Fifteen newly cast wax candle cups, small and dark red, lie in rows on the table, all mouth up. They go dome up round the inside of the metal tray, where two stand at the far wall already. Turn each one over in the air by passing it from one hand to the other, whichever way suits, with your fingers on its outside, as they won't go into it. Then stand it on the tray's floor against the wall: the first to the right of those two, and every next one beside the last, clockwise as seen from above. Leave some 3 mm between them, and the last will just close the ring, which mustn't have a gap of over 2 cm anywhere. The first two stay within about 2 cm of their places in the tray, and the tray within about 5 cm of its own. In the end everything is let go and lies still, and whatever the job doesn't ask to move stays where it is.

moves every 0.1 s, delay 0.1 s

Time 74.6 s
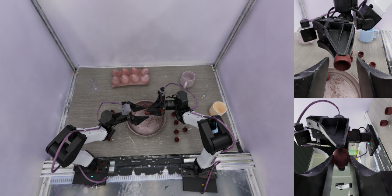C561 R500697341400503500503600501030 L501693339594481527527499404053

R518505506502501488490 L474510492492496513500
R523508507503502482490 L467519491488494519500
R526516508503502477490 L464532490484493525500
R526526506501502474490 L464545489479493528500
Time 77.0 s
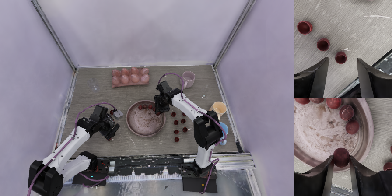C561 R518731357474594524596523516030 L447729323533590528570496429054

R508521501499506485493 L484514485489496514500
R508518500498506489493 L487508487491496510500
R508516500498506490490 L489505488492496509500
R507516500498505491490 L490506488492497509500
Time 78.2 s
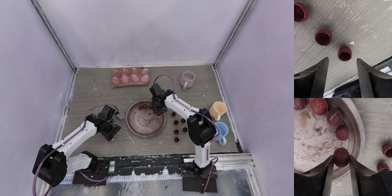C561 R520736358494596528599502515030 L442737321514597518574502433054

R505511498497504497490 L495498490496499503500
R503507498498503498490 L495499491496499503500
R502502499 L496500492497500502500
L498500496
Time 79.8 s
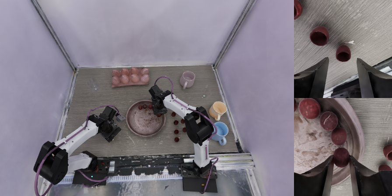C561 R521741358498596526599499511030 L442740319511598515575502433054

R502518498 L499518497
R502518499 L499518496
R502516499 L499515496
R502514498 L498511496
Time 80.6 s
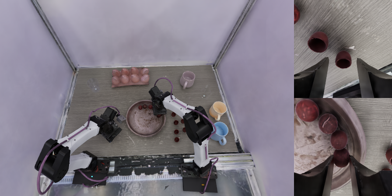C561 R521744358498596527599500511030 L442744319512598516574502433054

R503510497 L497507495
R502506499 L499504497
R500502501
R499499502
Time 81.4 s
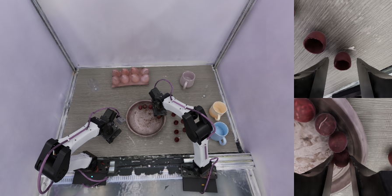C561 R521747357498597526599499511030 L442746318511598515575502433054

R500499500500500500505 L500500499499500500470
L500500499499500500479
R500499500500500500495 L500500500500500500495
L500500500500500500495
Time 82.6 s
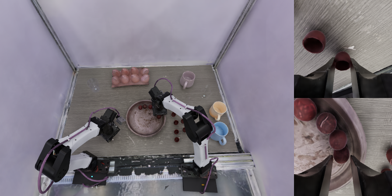C561 R521744358498597525599499511035 L441745317510599514575501434029

R499462496498498515500 L517457509509505486500
R497457496498498522500 L523455511512506481500
R496454497499497527500 L528457510512508478500
R494456493498496528500 L531459511513510477500
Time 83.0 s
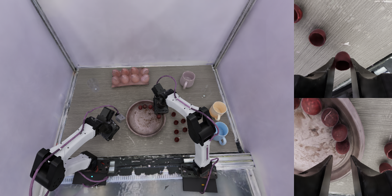C561 R521737358489597523599509510035 L445736319522595521573498432029

R491461488497495529500 L534460512513510476500
R489466486496494530500 L536459515515511475500
R488467485496493530500 L540457519517511474500
R487464487497493531500 L541456522519510473500
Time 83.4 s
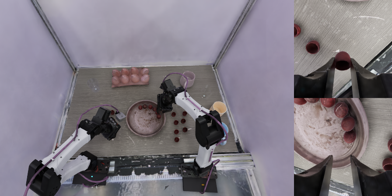C561 R521729356467592519594532508035 L453729320541587526567491427029

R485460488499493532500 L542455522519510472500
R485459488500494533500 L543455521519510472500
R485458487500494533500 L543457519519510472500
R485457487500494533500 L543460517518510472500
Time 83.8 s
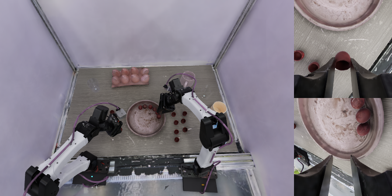C561 R520723353445583513584554507035 L463720325560572535559488420029

R484457488500494534500 L543462516517510472500
R483456487500494534500 L544459516518510471500
R483456486500494534500 L545456515519510471500
R484454485500494534500 L545455515519510471500
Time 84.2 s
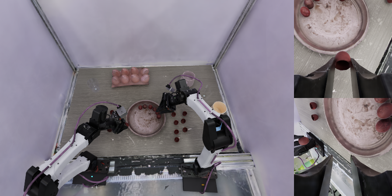C561 R518716351426567509568573506035 L472714329576552538552487416029

R484453485500495535500 L544455515519510471500
R484452485499495535500 L544454516520510470500
R483453486499495535500 L542453515520509471500
R484454487500495532500 L539452513521509472500
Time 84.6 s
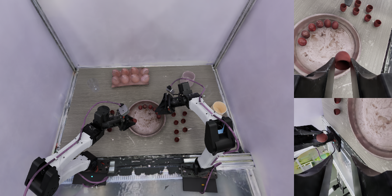C561 R514710347412547506547588503035 L484709333588531537543486411029

R487459489502495528500 L531453510519507475500
R488461491503495525500 L525455508519506477500
R488463491504494523500 L521459505517506479500
R489466490504494521500 L519463503516505480500
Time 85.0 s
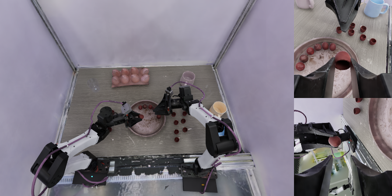C561 R510706346404527506527596498035 L493703337593511535536489407029

R491468490504493519500 L515468502514505483500
R492471489504493515500 L510470500513504486500
R493475489504492513500 L508471500512503487500
R493482488503493511500 L508473500512503488500
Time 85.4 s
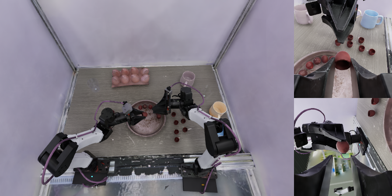C561 R508701346401513507513599498035 L497700339595498532532492405029

R493488488502493511500 L509478500511503488500
R493492488501493510500 L509480500510503489500
R494493489501493508500 L507479499509502490500
R496491489502494506500 L504478498508502491500
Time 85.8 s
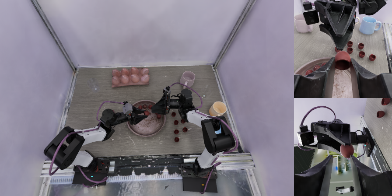C561 R506699345400505506505600498035 L500699339595491530529494405029

R498491489503495504500 L502478498508501493500
R499494489502495503500 L500481499507501494500
R499497489501495502500 L500485499506500495500
R499499489501495501500 L500486499505500496500
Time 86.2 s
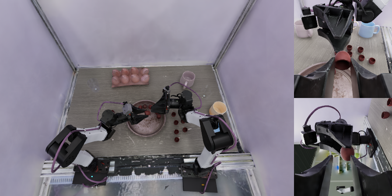C561 R505697345400501505501600500035 L501697339595486528528496404029

R499500491500496501500 L500489500504500497500
R499501494500497500500 L500493500503500498500
R500501497 L500495500
L500497500
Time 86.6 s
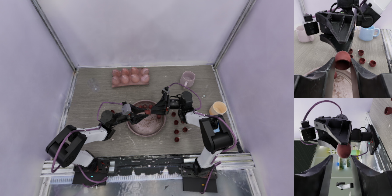C561 R505696343400500501500600500035 L501694339595483527528499404029

L501499501
L501500501
hold
hold
R496501500500500499513
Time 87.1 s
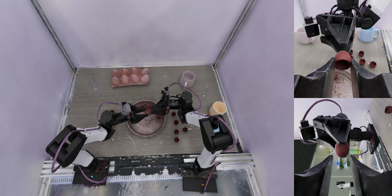C561 R505696342400500500500600500035 L501694339594482527528500404029

R492502499500500499513
R489502498500500498510
R491501499
R492499502
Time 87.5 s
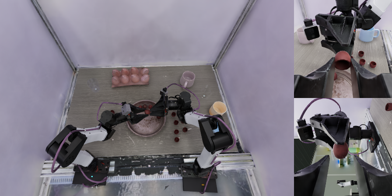C561 R503697340400501498501600499047 L501694339594482527528500404029

R493497504502503500500
R491496504503503500500
R490495503503503500500
R492495504503503500500
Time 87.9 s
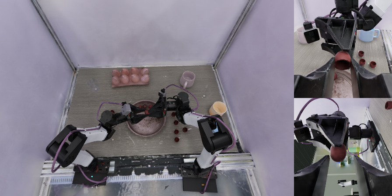C561 R501698339400502497502600497047 L501694339594482527528500404029

R495495505503503500500
R498495506503503500500
R499495506503503500500
R499495505503503501500
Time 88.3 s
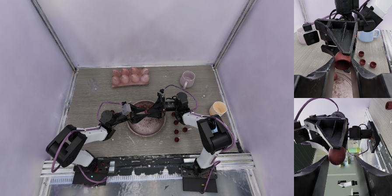C561 R500698339400502497502600497047 L501693339594482527528500404029

R499494505504503501500
R499494504503502501500
R499494503503501501500
R500494502503501501500
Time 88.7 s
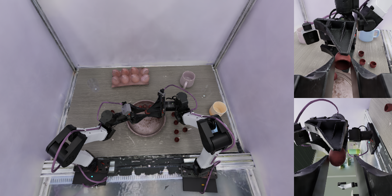C561 R500698340400502499502600497047 L501694339595482527528499404029

R500494501503500501500
R500495501503500501500
R500495500503500501500
R503495501
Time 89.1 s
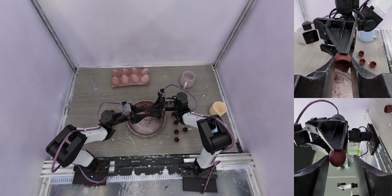C561 R500698340400502500502600498047 L501694339595482527528499404029

R506496502
R509497502
R511497502
R511497502
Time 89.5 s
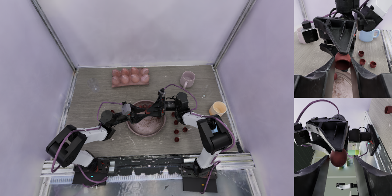C561 R500698341400502500502600499047 L501694339595482527528499404029

R513497502
R514497501
R514497500
R511497500
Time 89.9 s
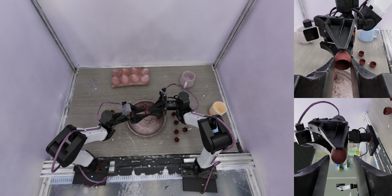C561 R502698342400502501502600499047 L501694339595482527528499404029

R508497498
R506498497
R505498498
R505498498
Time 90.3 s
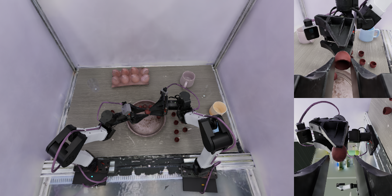C561 R503698342400502501502600499047 L501694339595482527528499404029

R505497498
R505498499
R504498499
hold
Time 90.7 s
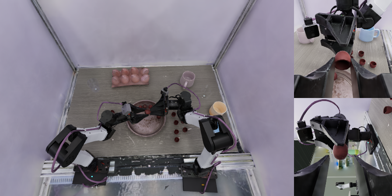C561 R504697342400501500501600501047 L501694339595482527528499404029

hold
hold
hold
hold
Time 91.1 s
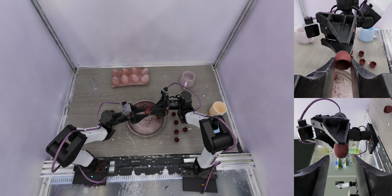C561 R505697342400501500501600501047 L501694339595482527528499404029

R497501501
R495502500
R494501500
R492502499
R492502500
R491502500
R490502499
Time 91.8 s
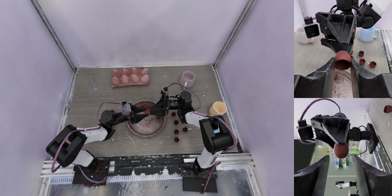C561 R504697342400501500501600501047 L501694339595482527528499404029

R490502500
R490502500
R491502501
R491502501
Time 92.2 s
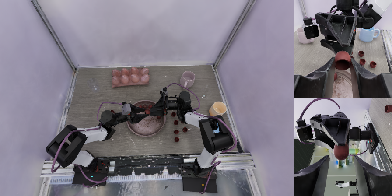C561 R503697341400501499501600501047 L501694339595482527528499404029

R491502501
R491502501
R490502500
R491502500
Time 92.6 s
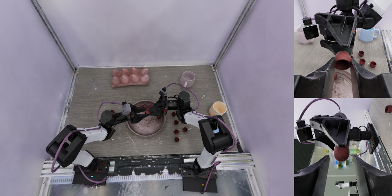C561 R502697341400501499501600501047 L501694339595482527528499404029

R491502500
R492502501
R493502501
R494502501
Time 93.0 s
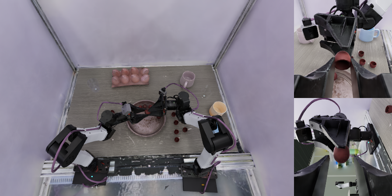C561 R501697341400501499501600501047 L501694339595482527528499404029

R494502501
R495502501
R496502501
R498502502
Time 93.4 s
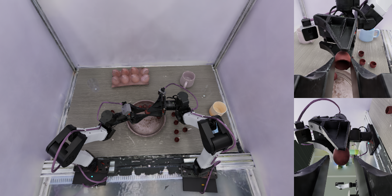C561 R500697340400501500501600501047 L501694339595482527528499404029

R499502501
R500502501
R500502500
R500502500
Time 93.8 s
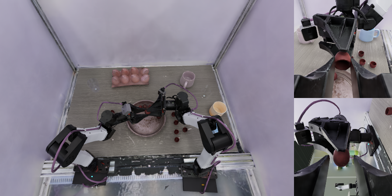C561 R500697341400501500501600501047 L501694339595482527528499404029

R500502500499499500475
R500502500499500500475
R500502500500500500482
R500501499500500500495
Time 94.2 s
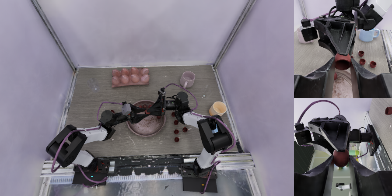C561 R500697341400501500501600500028 L501694339595482527528499404029

R500501500500500500495
R500501500500500500495
R500501500500500500505
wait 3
R501501500 L499499499500500500527
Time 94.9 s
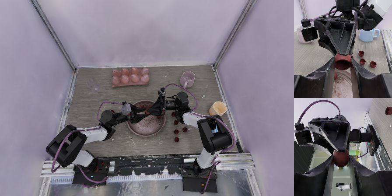C561 R500697341400501500501600500028 L501694339595482527528499404029

R502501500 L498499499500500500527
R507502501500500497500 L491501498498499503521
R512502502500501494500 L484502496497498505500
R518505504500503487500 L473506495493496511500
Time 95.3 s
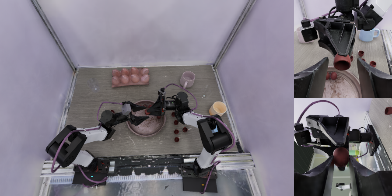C561 R500698341400502500502600499028 L501693339595483527527499404055

R524504505501505481500 L465514494489494517500
R527506505503506477500 L460528495484492523500
R527514502501507474500 L460542495480491527500
R525527498498507472500 L462552496477491529500
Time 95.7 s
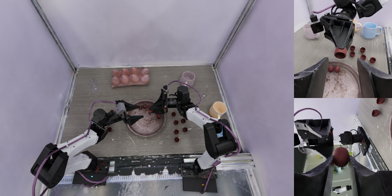C561 R504698345402517506517599502028 L491688337594491534534499406055

R524533495495507471500 L462552497476492529500
R524532495496507471500 L461550496477492529500
R523528497498507471500 L459547495478491528500
R521526498499507472500 L459545492479491528500
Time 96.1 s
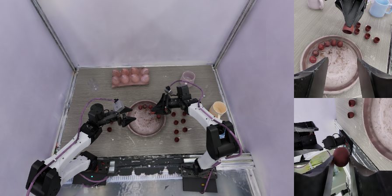C561 R509707346410542512542591498028 L481697338589519541543491410055

R519526498499507472500 L458543491480491527500
R518525498499506472500 L458541491481491527500
R515524498500506472500 L457540491481492527500
R514524499500506472500 L457541491481492527500
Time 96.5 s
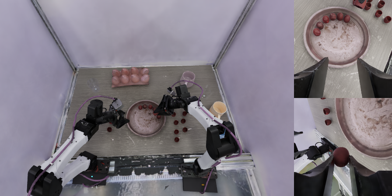C561 R514715348425564518564577493028 L471705337578545543553488416055

R514527499499506472500 L457541490481492526500
R515528500498507472500 L457540489482491526500
R515529500498507472500 L458538489482491526500
R515529500497508471500 L459536491483491526500
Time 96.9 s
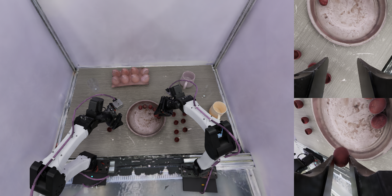C561 R515722349444580522581559491028 L461715336562567540563487423055

R515528500497509471500 L459535492483491525500
R515526500498510472500 L460535491484491525500
R516524499498510474500 L463532491485492523500
R516518498498509479500 L470525491488494519500
